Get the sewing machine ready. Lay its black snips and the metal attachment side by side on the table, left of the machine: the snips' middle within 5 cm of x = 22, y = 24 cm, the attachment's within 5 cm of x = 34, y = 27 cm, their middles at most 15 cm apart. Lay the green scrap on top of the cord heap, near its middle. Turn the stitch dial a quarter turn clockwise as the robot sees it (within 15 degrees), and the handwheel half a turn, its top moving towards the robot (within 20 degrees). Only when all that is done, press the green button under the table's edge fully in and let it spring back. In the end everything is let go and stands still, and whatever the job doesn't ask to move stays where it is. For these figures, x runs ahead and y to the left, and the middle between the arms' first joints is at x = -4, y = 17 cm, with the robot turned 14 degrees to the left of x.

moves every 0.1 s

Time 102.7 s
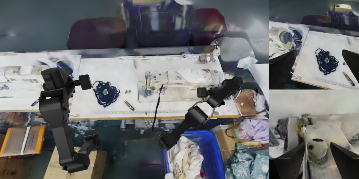C562 R611720357489591541401490497049 L424647342484558580598498520086

R518484493502487488485
R521485496502485486485
R521486495502485486494
R521486496502485486483
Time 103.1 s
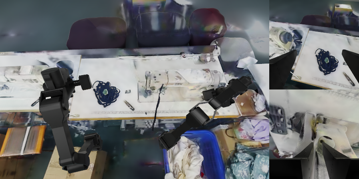C562 R618714354497590543403507478016 L424647342484558580598498520086

R520486497502485486494
R518486500501485487491
R517486501501485487500
R515487505502485486492
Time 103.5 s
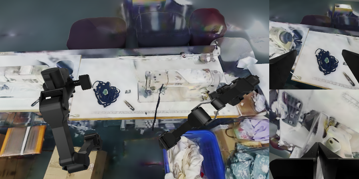C562 R626709354503589546412525459000 L424647342484558580598498520086

R513487508502485486500
R512487511502485486500
R510487513502485486500
R510487514502485486500
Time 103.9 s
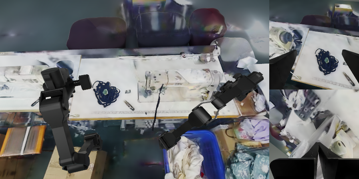C562 R633704358511585551432543441000 L424647342484558580598498520086

R510487514502485486500
R509487513502485487500
R509487514502486486500
R508487515502486486500
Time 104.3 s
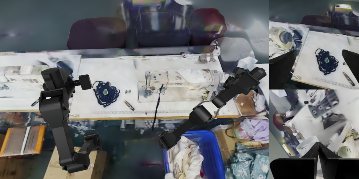C562 R637699364515581557454556431000 L424647342484558580598498520086

R506487515502485486500
R502487516501485487500
R499488517501486488500
R498491513501490491500
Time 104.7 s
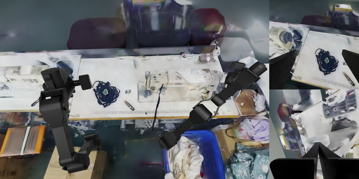C562 R638694371516577562479564426000 L424647342484558580598498520086

R498495509501494494500
R499496506501496496500
R498497505501497497500
R498498503500498498500
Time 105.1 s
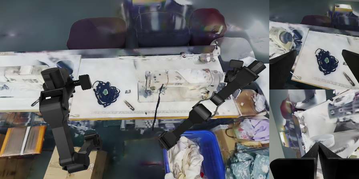C562 R638693373517575564486566426000 L424647342484558580598498520086

R498498503500498498500
R499497503500497498500
R499497504500497497500
R499497504501497497500
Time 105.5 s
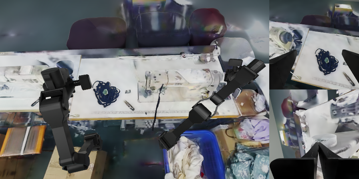C562 R637692375517575564491566426000 L424647342484558580598498520086

R498498504501497498500
R498498504500498498500
R499497503
R499498502500498498500
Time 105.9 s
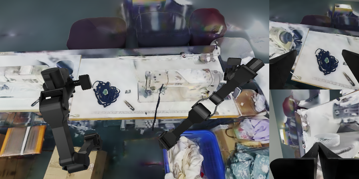C562 R636691376517574565494567426000 L424647342484558580598498520086

R500499503500497498500
R499498504500497498500
R499497504501498498500
R499498503501498498500
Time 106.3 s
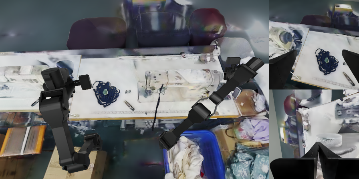C562 R636691377516573566498567426000 L424647342484558580598498520086

R498499503500498498500
R499499502
hold
hold
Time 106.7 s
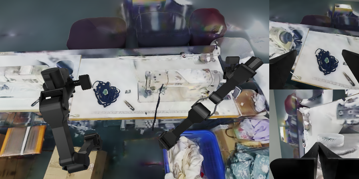C562 R636690378516573567501567426000 L424647342484558580598498520086

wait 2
R500504503
R500509507500499500500
R500511508
R500511506
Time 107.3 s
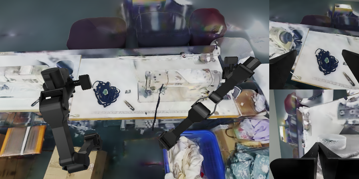C562 R636693380516573567502567426000 L424647342484558580598498520086

R500511503
R500511500
R500509500
R500504500
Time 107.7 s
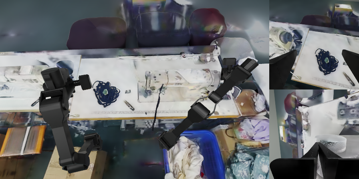C562 R636696381516572567502568427000 L424647342484558580598498520086

R500502499
R500503495
R501503490500501500500
R501505488
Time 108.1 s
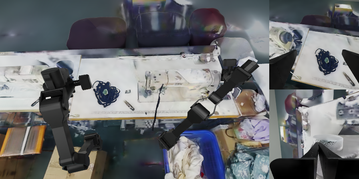C562 R636696379517572568502568427000 L424647342484558580598498520086

R501506488499501499500
R500508489
R500509490
R500509491499501500500
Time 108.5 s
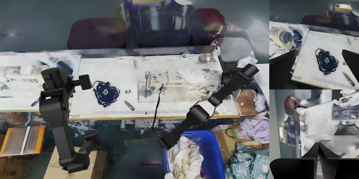C562 R636699374518572567502568427000 L424647342484558580598498520086

R501510491
R501511493499501499500
R501512494
R500513496
